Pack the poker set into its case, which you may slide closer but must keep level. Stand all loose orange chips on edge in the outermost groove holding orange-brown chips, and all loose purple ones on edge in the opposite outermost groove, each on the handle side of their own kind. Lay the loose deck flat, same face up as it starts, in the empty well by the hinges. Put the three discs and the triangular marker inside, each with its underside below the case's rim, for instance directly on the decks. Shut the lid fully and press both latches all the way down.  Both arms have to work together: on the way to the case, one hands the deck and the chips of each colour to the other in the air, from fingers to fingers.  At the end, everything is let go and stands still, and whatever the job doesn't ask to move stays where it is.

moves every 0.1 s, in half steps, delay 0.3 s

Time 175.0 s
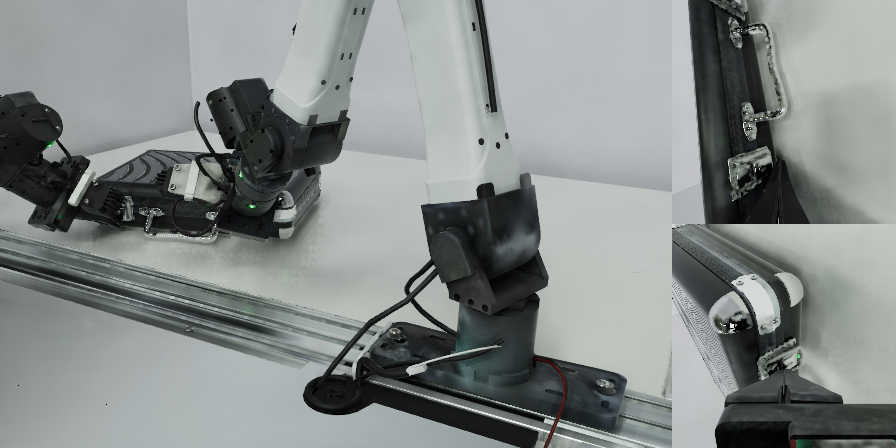C518 R469567468473555579484578440000 L424573478564563545465575444000

R520506477493508492500 L503496499
R518506480497508494500 L502496501
R519516486497508496500 L503496499
R520524488497508496500 L503496499
R518524496497508496500 L503496499
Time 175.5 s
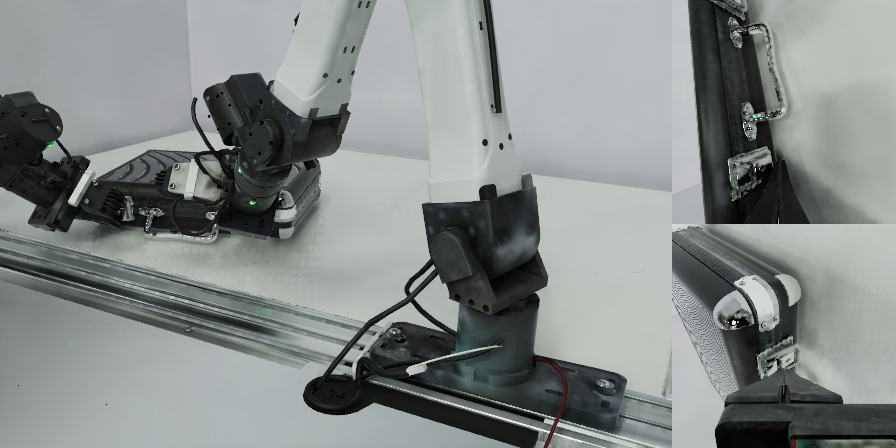C518 R470566466475557578486578439000 L424573478564563545465575444000

R513522505499508497500 L503496499
R511522513501508498500 L503496499
R512524516501508498500 L503496499
R512528520501508498500 L503498499
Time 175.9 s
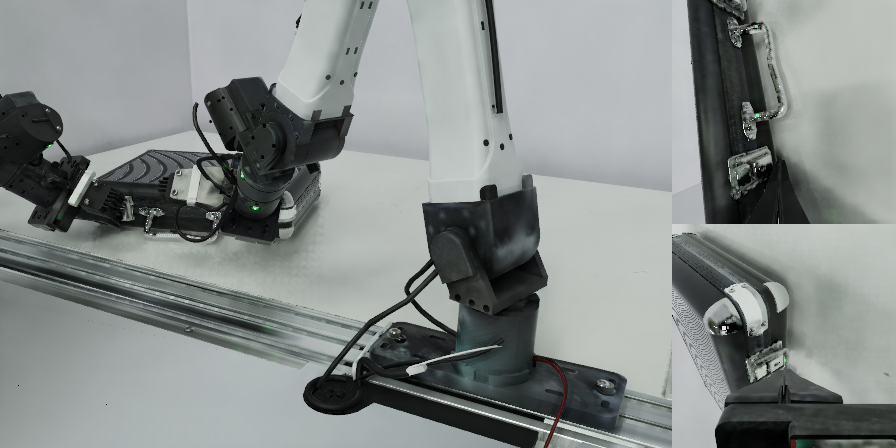C518 R471568464476558577487577438000 L424573478563563545465575444000

R511526525501506498500 L503498499
R509522528501506498500 L503498499
R508518530503506499500
R504512530
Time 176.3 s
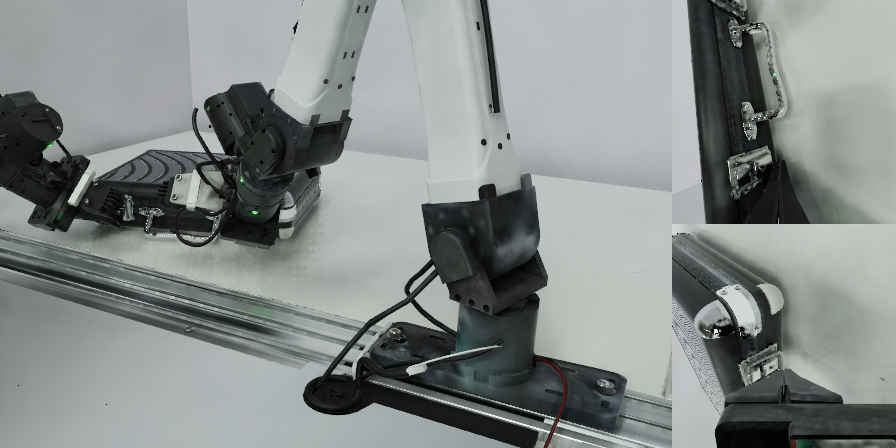C518 R471570465476559577487577437000 L424572478563563545465575444000

R500510528 L503498499
R500508525
R500506521
R499506518
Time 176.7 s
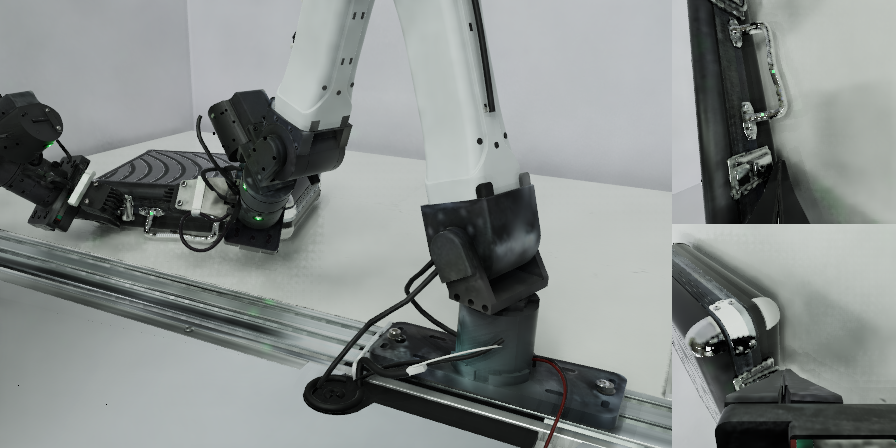C518 R472572467477559578487577438000 L424572478563563545465575444000

R500506516
R502506517
R501506514
R501504510
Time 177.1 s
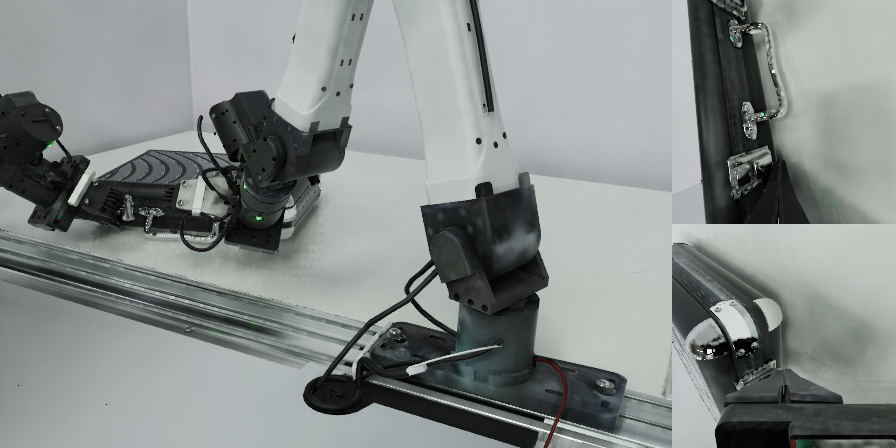C518 R472572467477559578486577438000 L424572478564563545465575444000

R500500504
hold
hold
hold
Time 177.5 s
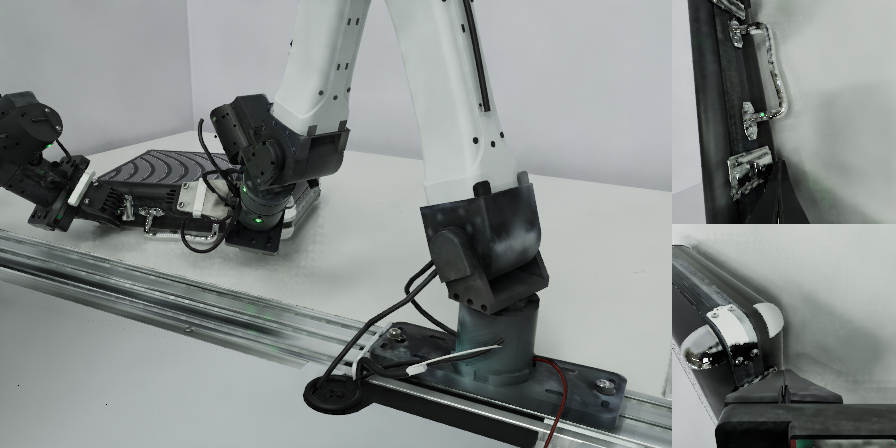C518 R472573469478558578486577438000 L424572478564563545465575444000

R502498505 L503498502
R502498508 L503498502
R502498508
R503498506
R502496505
R502496505
R500500500499500502500 L501502498496500500500
R499502493 L501506494493500501500
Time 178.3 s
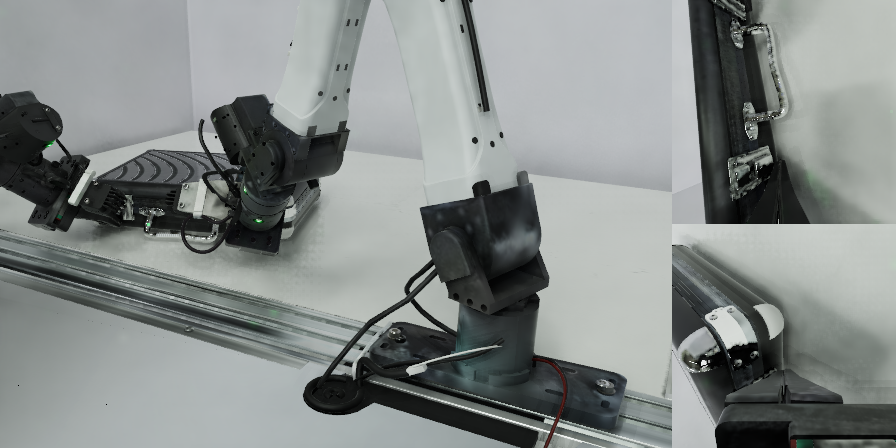C518 R472573469478559578486577438000 L424572478564563545465575444000

R496506486495502502500 L502508488483500502500
R496508479492500502500 L503512479472500505500
R494508474487500502500 L503512474464502507500
R496510470485502503500 L501514469460504510500
R495508465483500502500 L497514464458506513500
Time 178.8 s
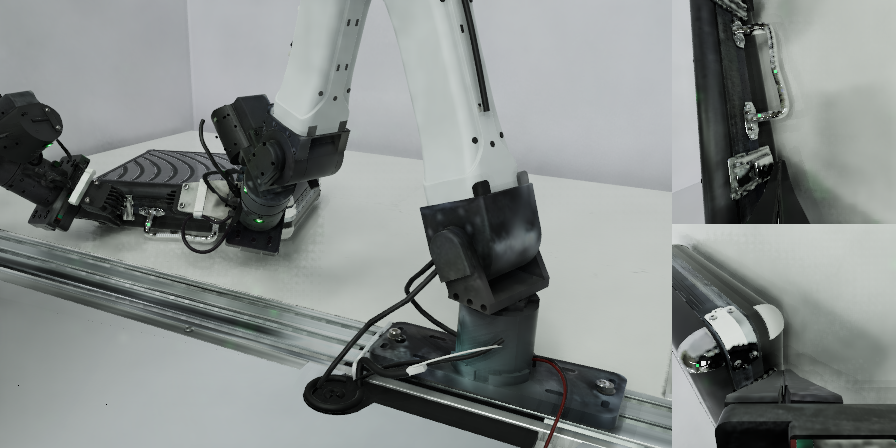C518 R472573469478559578486577438000 L424572478564563545467575443000

R492504461484500505500 L492518461457508515500
R487496454481498505500 L488520456450510520500
R483492449480496507500 L482522451443512523500
R484478450480496507500 L478510449444516522500
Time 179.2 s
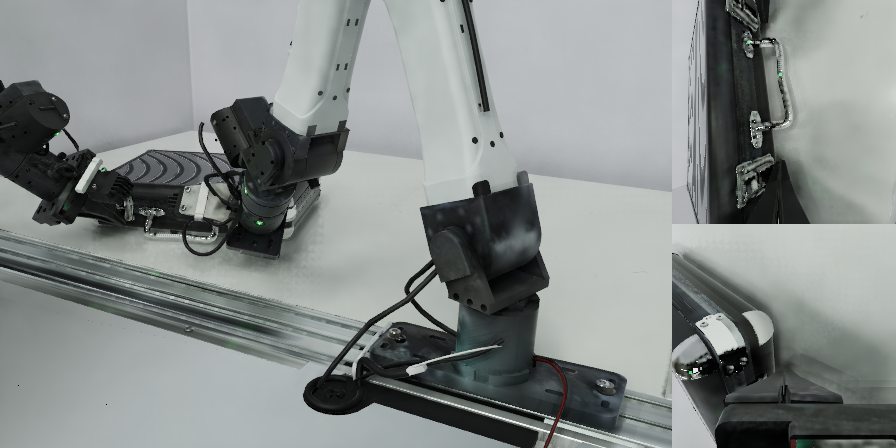C518 R473575468480562575485574435000 L427571476564567537470566431000

R487466454481498505500 L468506447447522521500
R490444460484498505500 L456492448453528517500
R493426464486498504500 L454476451460530514500
R495420465488496500540 L455468454466532511540
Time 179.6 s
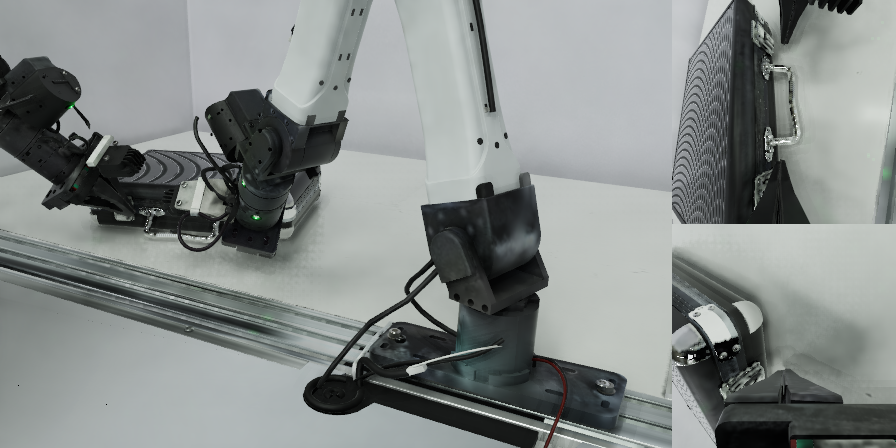C518 R472573464478566572483570431000 L431565474568569525474554420000

R499426465488496498540 L456468457471534511540
R500460463486496497538 L455504458479532521537
R503494463485496494511 L455534458484530528512
R504516463485496494506 L457556458489530533507
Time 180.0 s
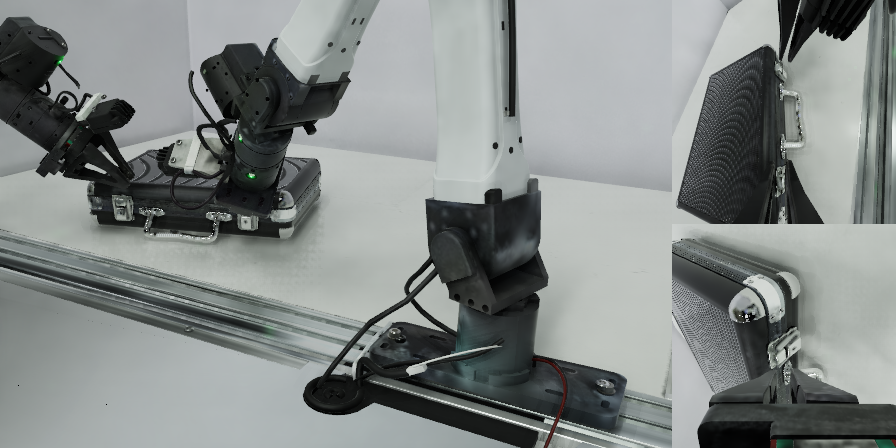C518 R470560464476565572481570431025 L431554473575564515477547415025

R502520464487496495500 L458560460490528531500
R499514469488496498500 L462554461489526528500
R498510471489496499500 L466550463488526525500
R498508476491498500500 L467548465489522524500
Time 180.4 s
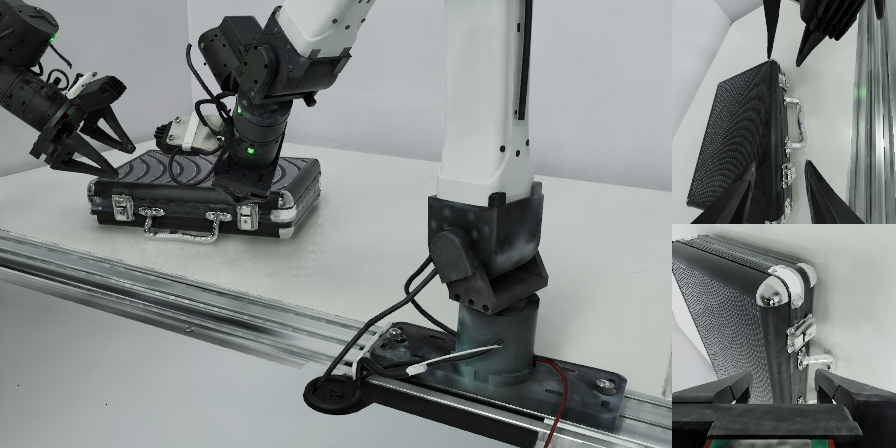C518 R471556464477566571482569430049 L430550472576563511475545414050

R500500484 L472542468488520521500
R500498491 L476534473488516516500
L483526477491512511500
L489518482492508507500
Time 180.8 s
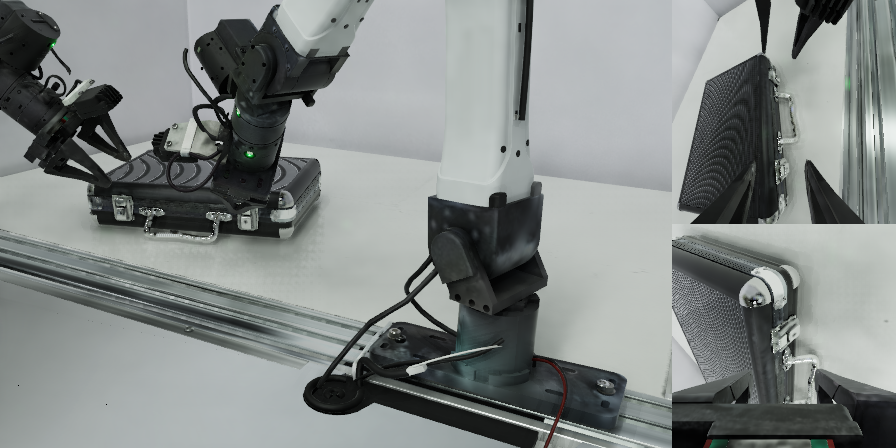C518 R470557461476570568484566427049 L428552471573568507469543415050

L492510489495506504500
L498504492
hold
hold
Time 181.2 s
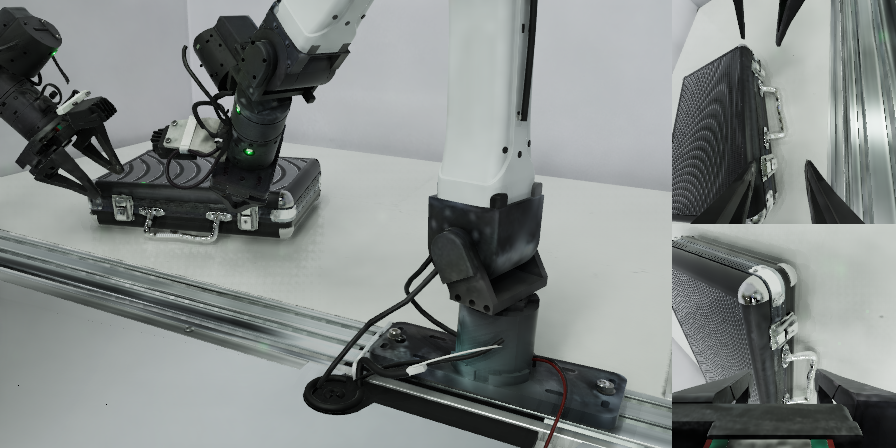C518 R470556460476570567483565426049 L425556468569572501462537416050

hold
hold
hold
hold
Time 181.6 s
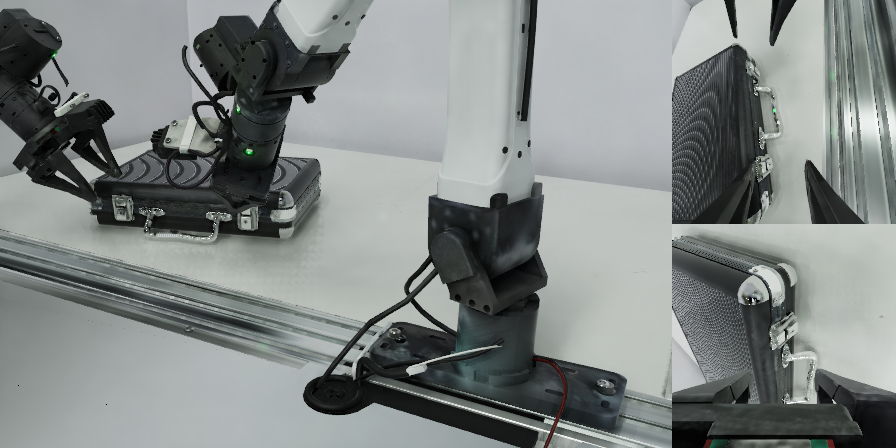C518 R470556460476570567483565426049 L425556467569573499461536416050

hold
hold
hold
hold
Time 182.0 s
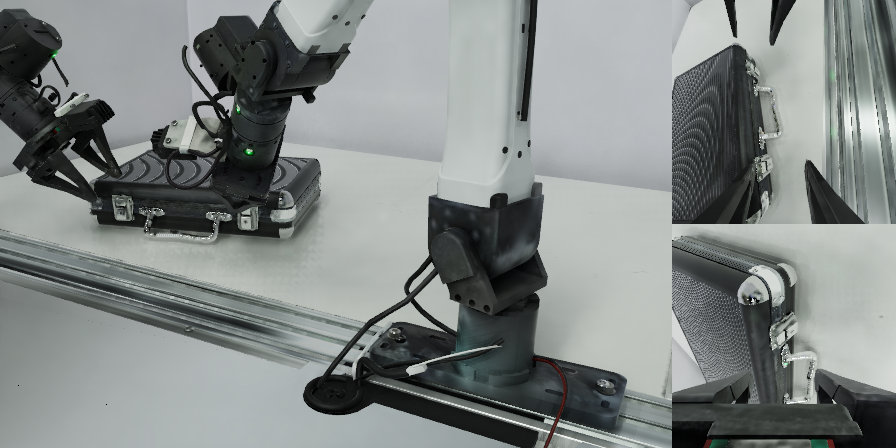C518 R471557460476570567483565426049 L425557467569573499461536416050

hold
hold
hold
hold
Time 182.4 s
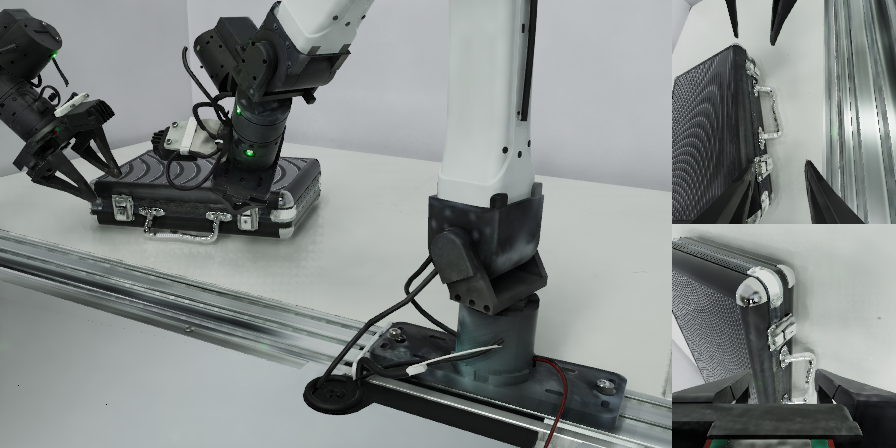C518 R471557460476570567483565426049 L425557467569573499461536416050

hold
hold
hold
hold
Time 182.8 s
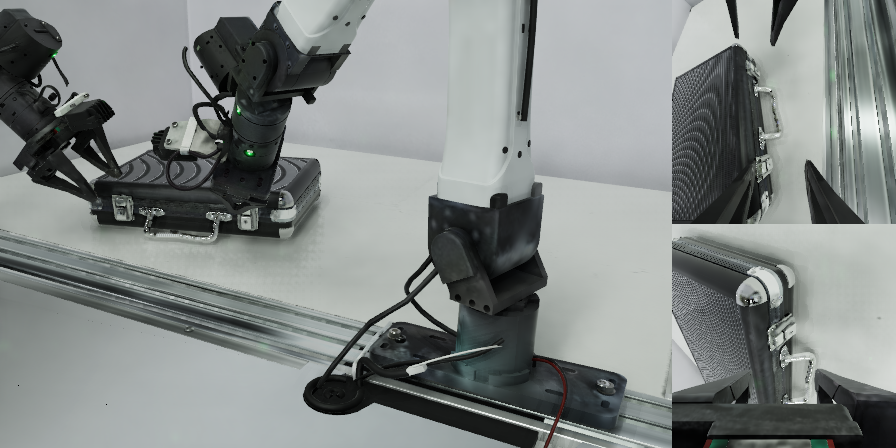C518 R471557460476570567483565426049 L425556467569573499461536416050

done
